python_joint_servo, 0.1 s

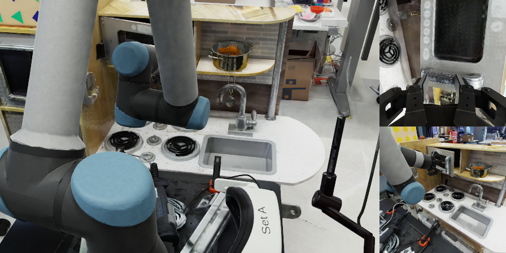R joints -188 -58 133 -231 -89 270, 604 52 329, 90 -12 -42, 41 -6 91, 39. Camera -378 -181 786, 81 15 -56, 18 -98 0
arm.servo_j([-3.282, -1.009, 2.326, -4.027, -1.562, 4.712])
arm.gripper.move(0.039)

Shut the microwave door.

arm.servo_j([-3.326, -0.996, 2.286, -3.992, -1.481, 4.672])
